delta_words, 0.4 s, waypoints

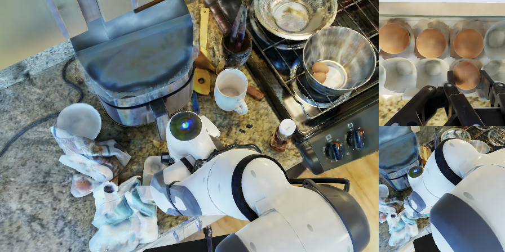R -6 1262 311, 0 100 0, -100 0 6, 36. Camera 1284, 0 95 32, 100 0 0

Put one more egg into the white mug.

R right 12 up 109 away 10 tipaway 0 close 8
